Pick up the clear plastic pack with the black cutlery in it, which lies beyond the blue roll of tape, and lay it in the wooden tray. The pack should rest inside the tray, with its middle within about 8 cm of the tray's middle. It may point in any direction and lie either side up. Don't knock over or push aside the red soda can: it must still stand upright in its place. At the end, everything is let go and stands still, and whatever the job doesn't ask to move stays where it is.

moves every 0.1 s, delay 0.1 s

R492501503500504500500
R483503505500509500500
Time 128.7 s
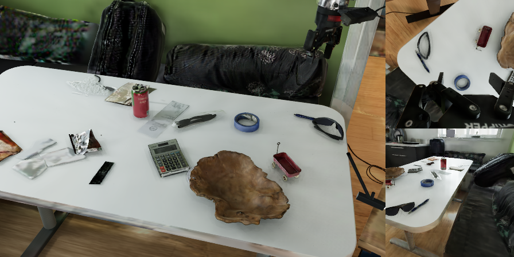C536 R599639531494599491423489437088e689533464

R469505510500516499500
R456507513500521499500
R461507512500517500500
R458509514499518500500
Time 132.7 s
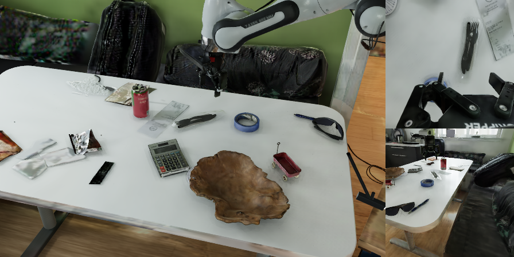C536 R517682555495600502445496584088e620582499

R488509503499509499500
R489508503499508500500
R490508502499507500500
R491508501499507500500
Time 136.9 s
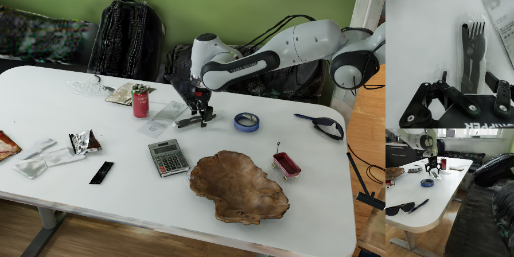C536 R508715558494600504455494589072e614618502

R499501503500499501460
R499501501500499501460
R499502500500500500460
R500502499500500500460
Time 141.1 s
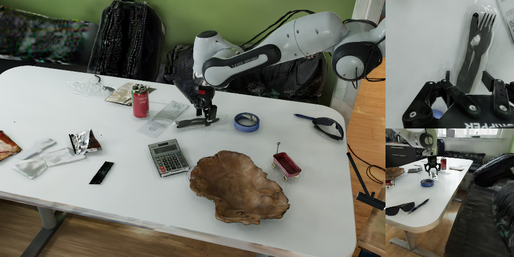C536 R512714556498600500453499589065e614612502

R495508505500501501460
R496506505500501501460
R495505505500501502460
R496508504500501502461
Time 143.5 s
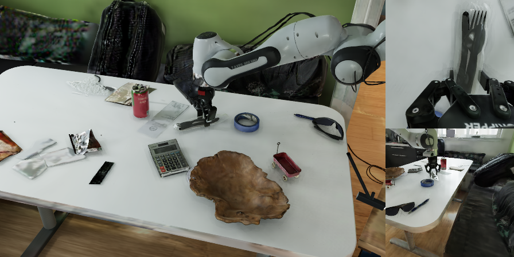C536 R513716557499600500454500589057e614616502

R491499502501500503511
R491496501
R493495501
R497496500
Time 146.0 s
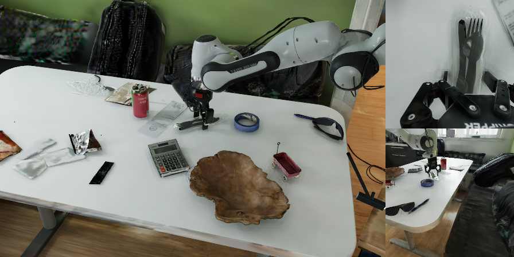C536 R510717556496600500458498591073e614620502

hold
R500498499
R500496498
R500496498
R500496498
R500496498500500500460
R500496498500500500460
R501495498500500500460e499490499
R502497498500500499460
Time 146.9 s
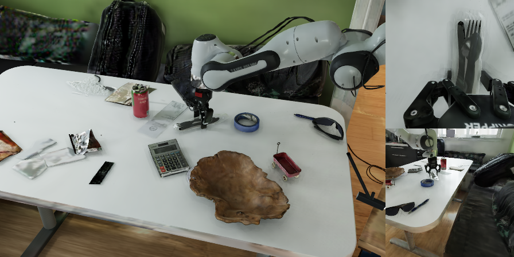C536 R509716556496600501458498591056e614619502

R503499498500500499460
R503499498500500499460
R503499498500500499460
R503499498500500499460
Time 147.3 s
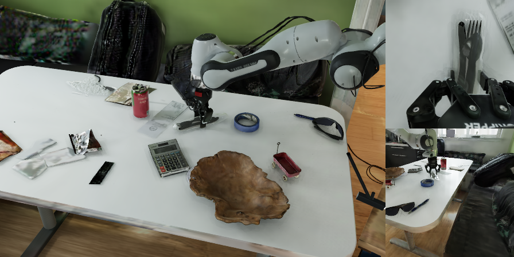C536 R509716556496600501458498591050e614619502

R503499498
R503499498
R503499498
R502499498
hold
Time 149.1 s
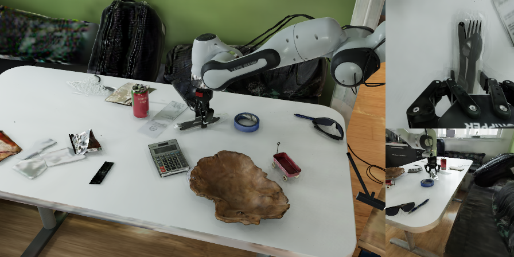C536 R510716556497600501458498591050e614616501

R503461487500496500490
R508446476499493500490
R515443459499485499490
R523444446499478498490
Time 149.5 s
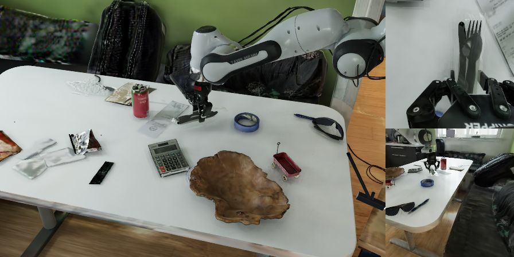C536 R507706554494600502455496589050e614607500

R528457441498475497490
R533472438498475496490
R531486450498479497490
R528491453499478498490
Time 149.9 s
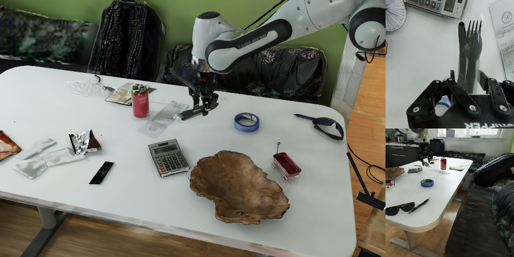C536 R510692539495600501438496578050e616586494

R525491454499476499490
R520492464499480499490
R519490461499479500490
R518490459499476500490
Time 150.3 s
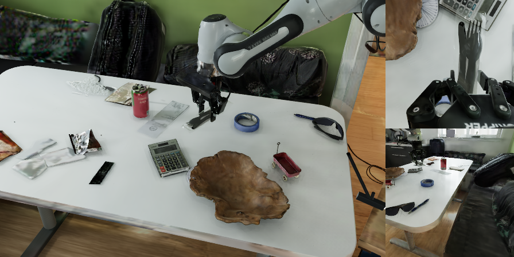C536 R515690528497600499424498565050e620576490

R515492468499481500490
R515493464500479500490
R515493461500476501490
R516494455500473501490
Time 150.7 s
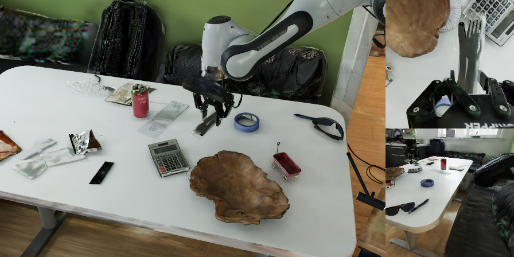C536 R518688518497600498413499549050e623570487

R517494451500472500490
R517495450500471500490
R517496451500471501490
R513497466500478501490
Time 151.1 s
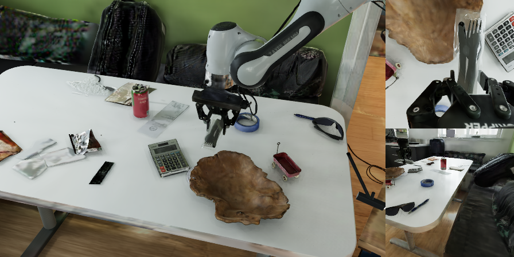C536 R522687503498600497403499525050e625565484

R513498467500479501490
R513499465500478501490
R510499470500481501490
R511501465500480501490
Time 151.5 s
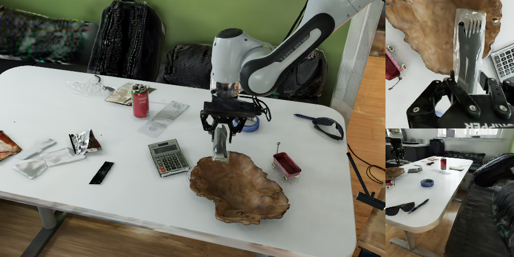C536 R525688492499600496400499506050e627562481

R511502462500479501490
R510502465500481501490
R510504462501481501490
R510506462501481502490
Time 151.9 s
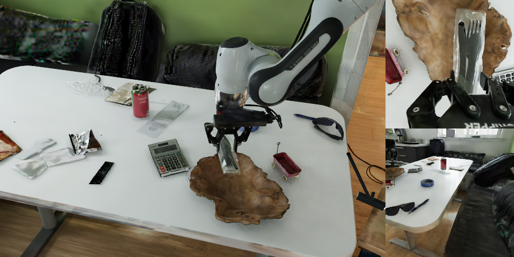C536 R529690481500600496401499488050e628560479

R510507462500482502490
R508506469500485501490
R506506476500489501490
R504506482500492501490
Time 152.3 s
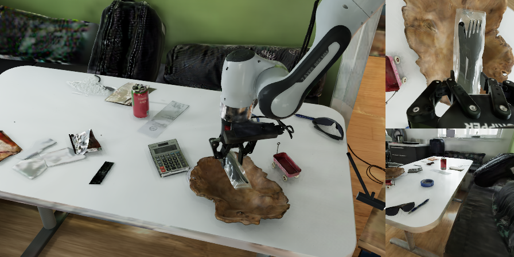C536 R532693470500600496403499474050e628559476

R502507484500494502490
R501507486500495502490
R500506487500495501490
R499506489500496501490
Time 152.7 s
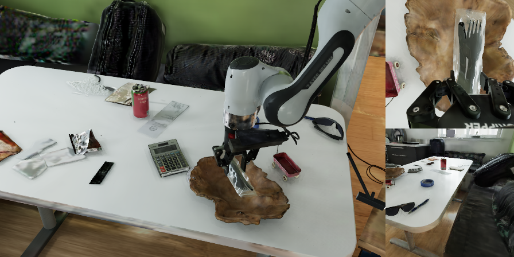C536 R534695465500600496405499470050e628559475

R498505490500496501490
R497506491500497501490
R496507490500497501490
R496507491500497502490
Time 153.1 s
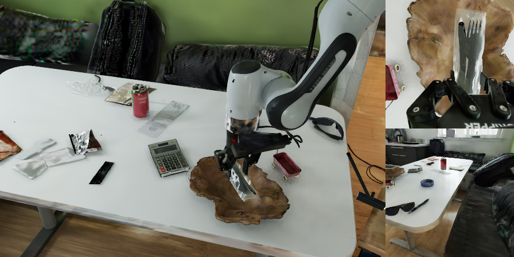C536 R535696463501600496405500468050e628559474

R495506493
R494505495
R494504497
R493503498
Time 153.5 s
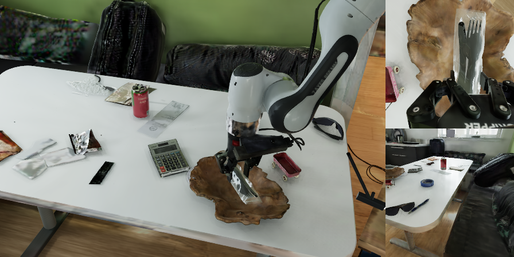C536 R536697462500600497406499466050e628559473

R494503498
R495503498
R495502499
R496501500
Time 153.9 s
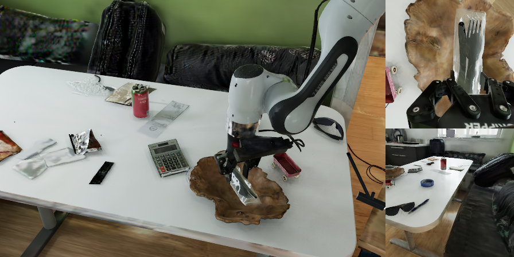C536 R535698461499600497406498465050e627560473

R497500500
R498499501
hold
hold
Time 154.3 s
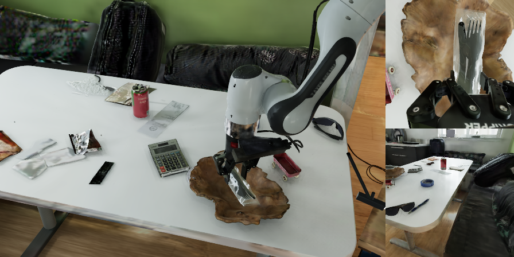C536 R534698461499600496406497466050e627561474

hold
hold
hold
hold
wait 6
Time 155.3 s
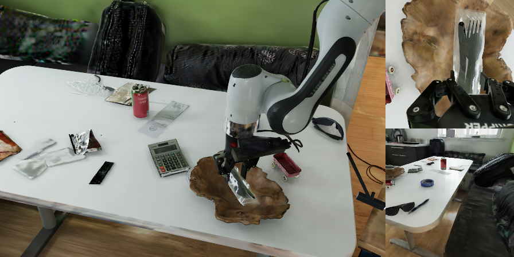C536 R534698461499600496406498466050e627561474

hold
R500509500
R500516500
R500521500
R498522500
R495520500
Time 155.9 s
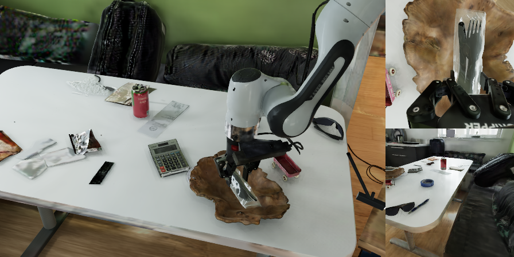C536 R535701461501600496406500465050e626562474

R493517501
R492514502
R492513502
R492512502
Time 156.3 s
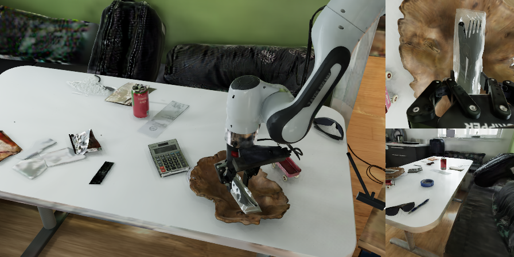C536 R536706460501600496406500465050e624565475

R493512502
R493510502
R493507502
R493504502
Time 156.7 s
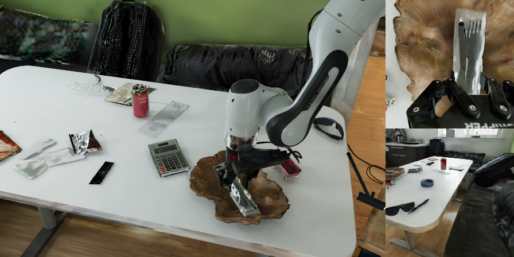C536 R536709460501600496406500465050e622566475

R493503502
R493502502
R495502502
R497502500
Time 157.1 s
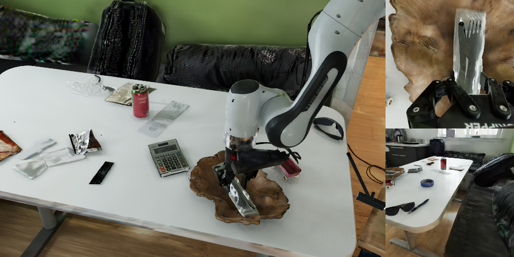C536 R535709461500600496406498466050e622567475

R498502499
hold
hold
R500501499499501500521
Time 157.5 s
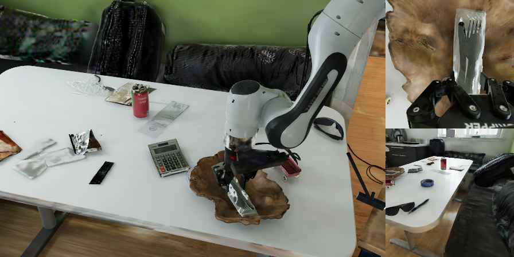C536 R534709461499600497406498465050e622567474

R500501499499501500521
R500500499499501500521
R501499500499500499515
R501492500500500499515
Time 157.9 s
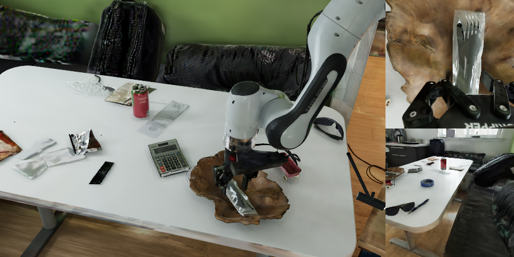C536 R534710461499600496406498466068e622567474

R501486500500500499510
R502472501500500499517
R504459501500500499508
R507441501500500498507
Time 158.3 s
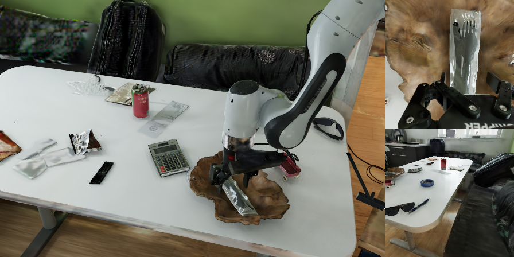C536 R532708461497600497406496466085e622566474

R510426501
R513421501499500497500
R516422501498500497500
R518437501498499497500
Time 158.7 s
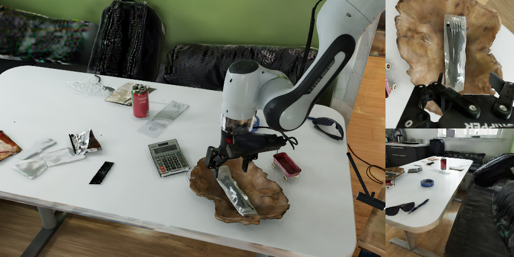C536 R529692461496600498406496467089e628560473

R520453501498498497500
R521472500498498496500
R521485500498498496500
R520491499497498496500
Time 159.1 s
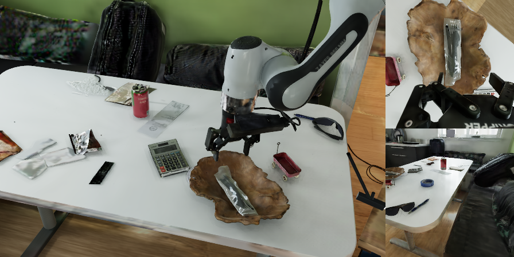C536 R529679462496600498405496468089e634554472

R518493499497498497500
R517492499497498497500
R516491499498497497500
R514491500498498498500
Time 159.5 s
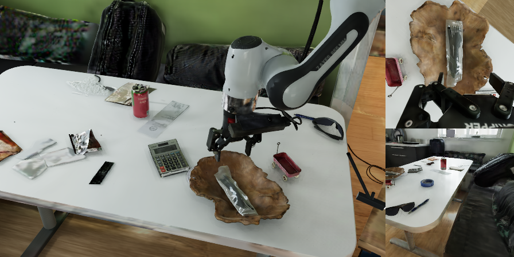C536 R531679462498600497405497467089e634553473

R511492500
R507495500
R504498500
hold
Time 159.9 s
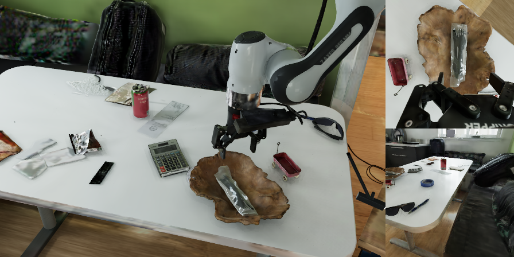C536 R534677462499600496406498466089e637551473

R498502499
R497502500
R497502500
R497502500
R497502500
R497502500
R497502500
R497502500
R497502500
R497502500
R496502500
R496501500
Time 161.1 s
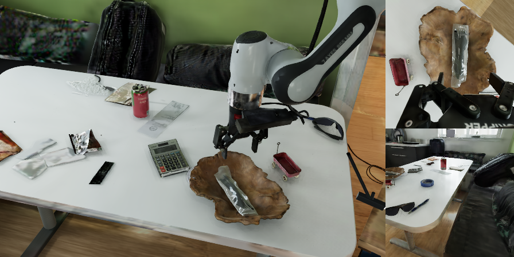C536 R535677462500600496406498466089e637551473

R496501500
R497500500
hold
hold
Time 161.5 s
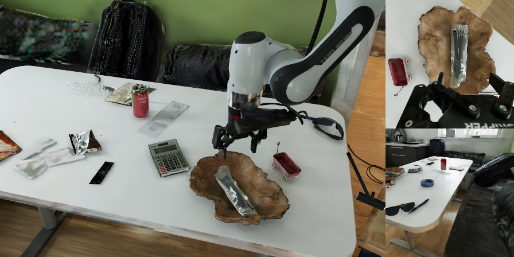C536 R534677462499600496406498466089e637551473

hold
hold
hold
hold
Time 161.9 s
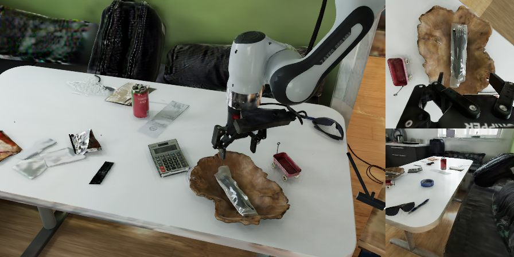C536 R534677462499600496406498466089e637551473

hold
hold
hold
hold
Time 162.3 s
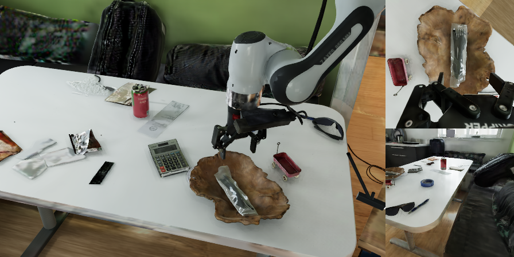C536 R534677462499600496406498466089e637551473

hold
hold
hold
hold
